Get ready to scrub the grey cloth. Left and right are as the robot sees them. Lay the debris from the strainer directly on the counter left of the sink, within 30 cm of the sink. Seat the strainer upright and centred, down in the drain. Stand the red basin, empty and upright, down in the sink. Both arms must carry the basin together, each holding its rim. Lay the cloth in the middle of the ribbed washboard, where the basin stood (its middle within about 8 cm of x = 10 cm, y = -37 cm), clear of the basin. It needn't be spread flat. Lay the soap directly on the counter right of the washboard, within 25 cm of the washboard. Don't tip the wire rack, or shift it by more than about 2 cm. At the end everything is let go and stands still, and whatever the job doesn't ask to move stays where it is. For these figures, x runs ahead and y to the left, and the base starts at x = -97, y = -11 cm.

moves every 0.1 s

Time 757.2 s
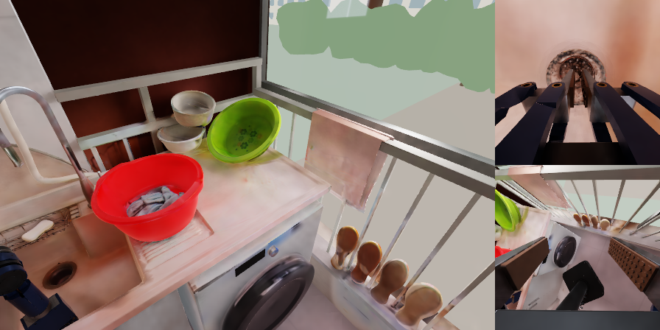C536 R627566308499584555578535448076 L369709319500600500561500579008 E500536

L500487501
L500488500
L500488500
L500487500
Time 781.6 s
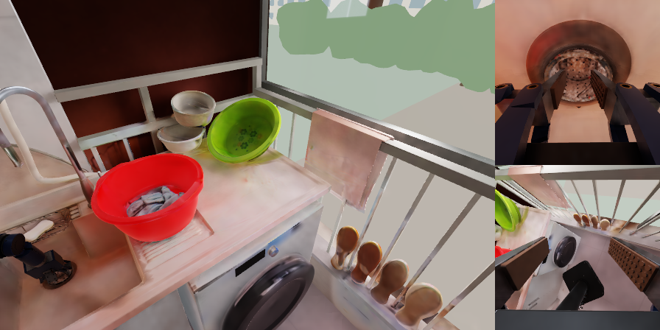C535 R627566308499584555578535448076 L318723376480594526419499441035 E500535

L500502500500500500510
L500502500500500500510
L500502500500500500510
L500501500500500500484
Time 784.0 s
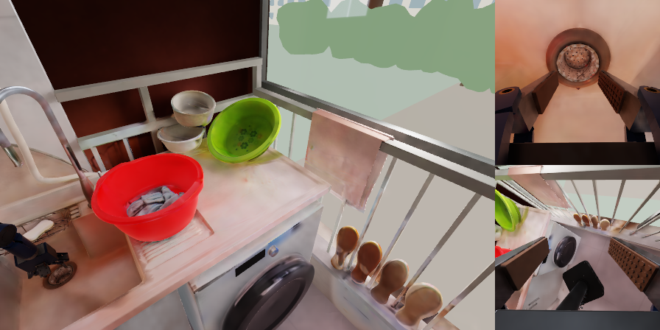C536 R627566308499584555578535448076 L319710374480594526419500441056 E500536

hold
hold
L500496500500501500500
L502486500499505500500
L504472499497509500500
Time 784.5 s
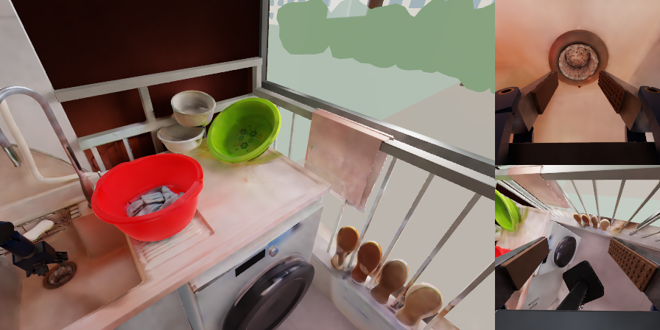C536 R627566308499584555578535448076 L320706373482595526416498446056 E500536

L507460497496512499500
L511451494496515498500
L514445489496517498500
L518442484496519498500
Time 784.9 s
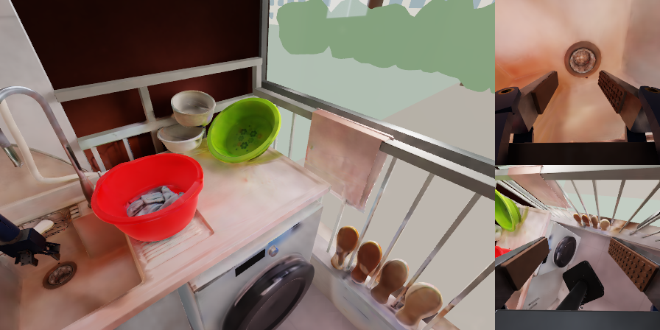C536 R627566308499584555578535448076 L326685369490597522405497469056 E500536

L522442480496520497500
L524446477497519496500
L525452476498517497500
L522460477499515497500
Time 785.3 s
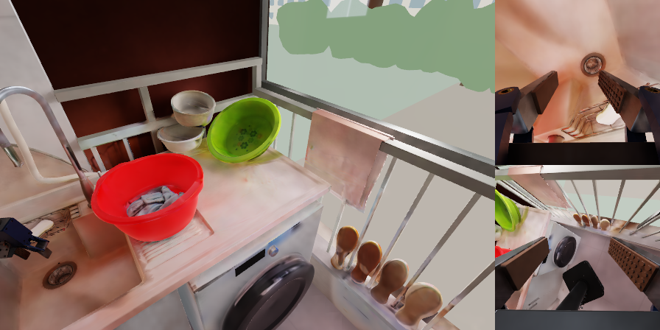C536 R627566308499584555578535448076 L338664358501598518400501498056 E500536

L518471482499512497500
L510483489500506499500
L503494497
hold
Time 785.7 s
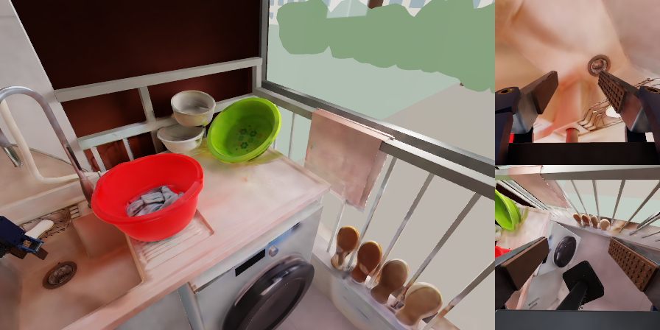C536 R627566308499584555578535448076 L342658354505598517400503506056 E500536

hold
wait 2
L498500502
L492500507499501501500
L484502514499502501500
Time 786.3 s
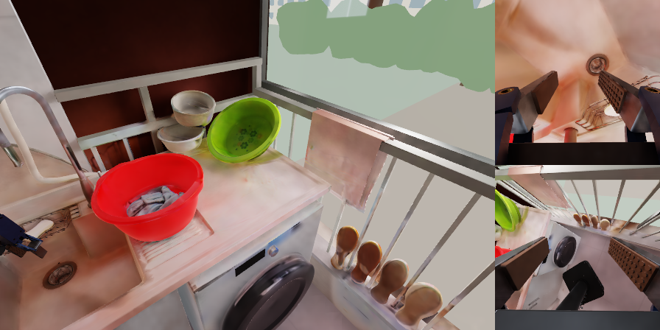C536 R627566308499584555578535448076 L339658356504599517400503508056 E500536

L479502521499503501500
L475502524499504502500
L474502528500504502500
L474502529499504501500
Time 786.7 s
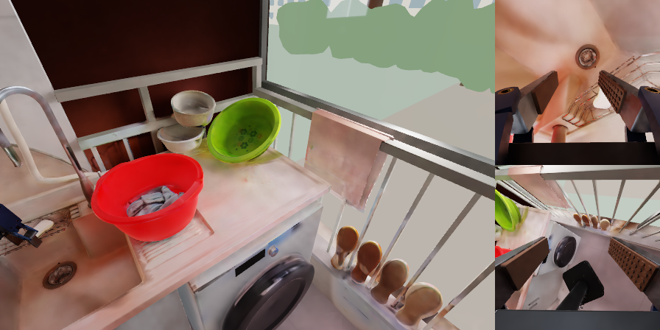C536 R627566308499584555578535448076 L327658367502599515401500514056 E500536

L475501529499505500500
L478501529500505500500
L481500527500505500500
L484498525500505500500
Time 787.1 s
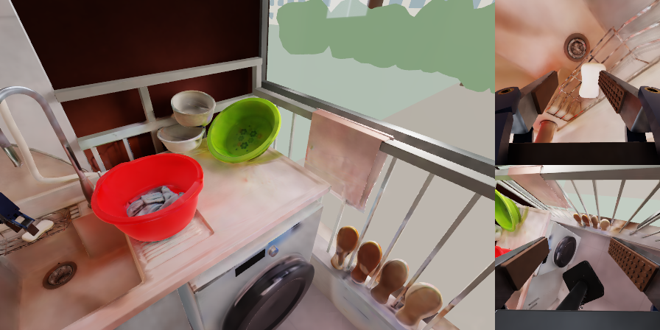C536 R627566308499584555578535448076 L318658378503599514403500522056 E500536

L488498522501504500500
L492498517501503500500
L495499512500503500500
L497499508
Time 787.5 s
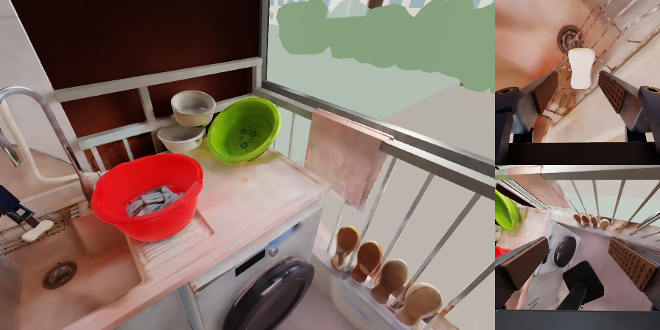C536 R627566308499584555578535448076 L314657385504599514404500527056 E500536

L500500503
hold
hold
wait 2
L498505501
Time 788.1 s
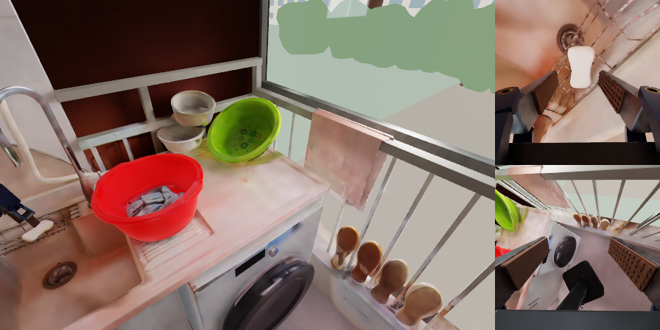C536 R627566308499584555578535448076 L314657385504599514404500527056 E500536

L498511502501499500500
L498514502
L498513502501499500500
L499513502
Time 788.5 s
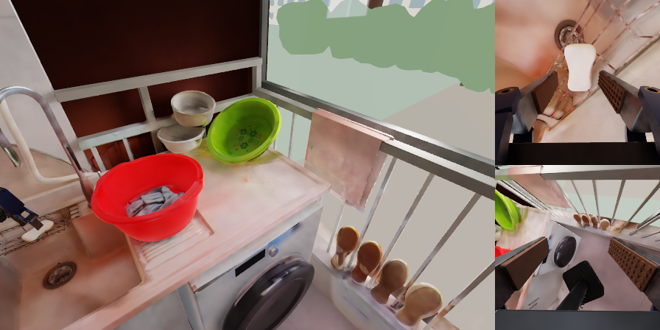C536 R627566308499584555578535448076 L314663387504599516403500526056 E500536

L500514501
L501513501
L501511501
L501510501
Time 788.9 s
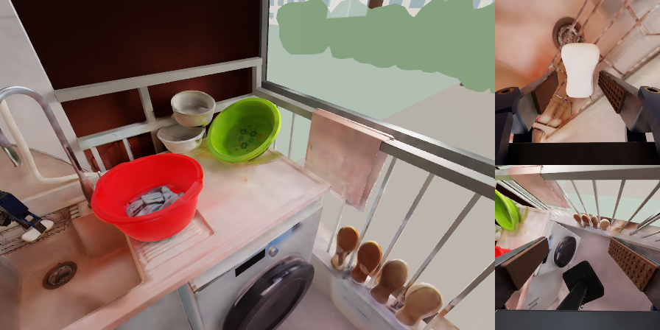C536 R627566308499584555578535448076 L314668387504599516403500526056 E500536

L501509501
L500506501
L500504501
L500503500
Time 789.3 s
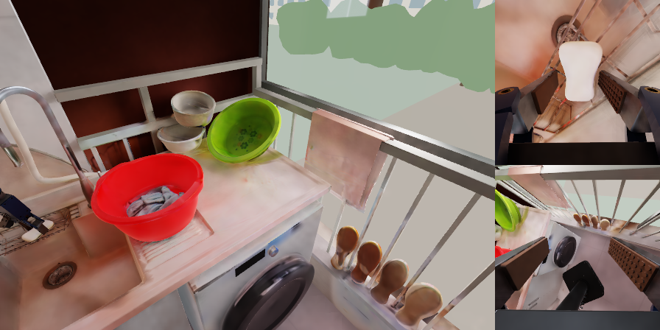C536 R627566308499584555578535448076 L314670388504599516403500526056 E500536

L500503500
L500502500500500500484
L501501500500500500484
L500500500500500500490
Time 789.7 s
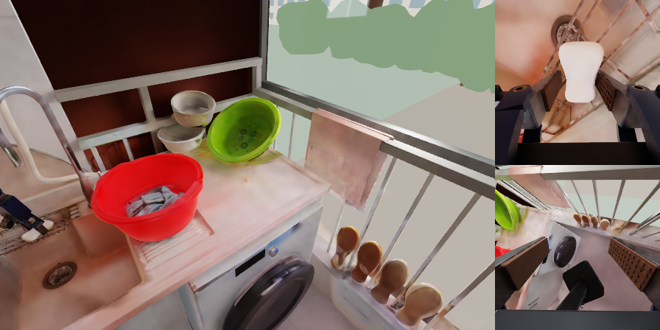C536 R627566308499584555578535448076 L314671388504599516403500526046 E500536

L500500500500500500495
L500500500500500500495
L499500500500500500495
L500498500500507501505
L500496500500515503500
L499496500501517503500
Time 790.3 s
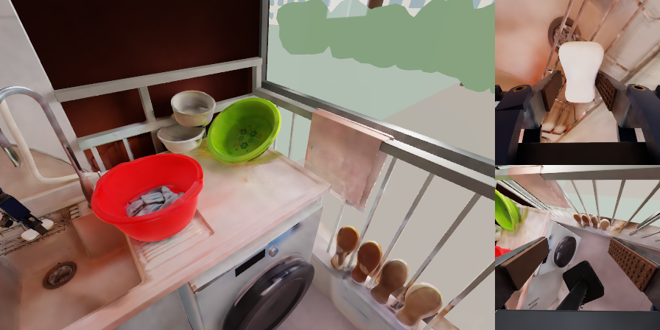C536 R627566308499584555578535448076 L314670388503599516408497540046 E500536

L500496500501517502500
L500492499500509501500
L501488498
L500487497
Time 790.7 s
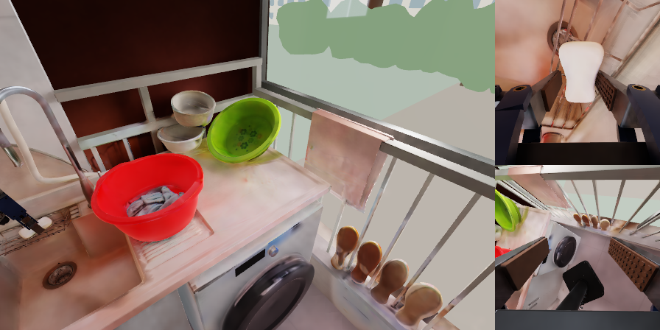C536 R627566308499584555578535448076 L314666387504599516414495551046 E500536

L500486497
L501486496
L502487495
L502488495
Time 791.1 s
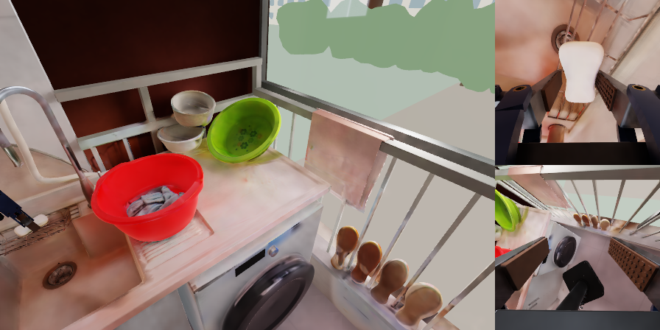C536 R627566308499584555578535448076 L315661385504599516414495551046 E500536

L502488494
L502488494
L501488494
L500493497
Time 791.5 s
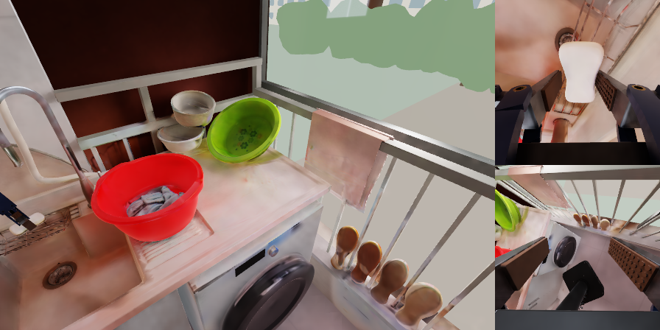C536 R627566308499584555578535448076 L316656383504599516414495551046 E500536

hold
hold
hold
L505494499
L518477496500499496500
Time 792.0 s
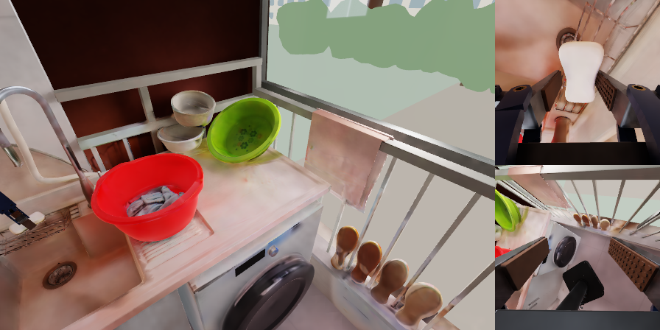C536 R627566308499584555578535448076 L318653382505599516414496550046 E500536

L533456491500498491500
L543441482500497488500
L550434474499497487500
L551432465498497487500
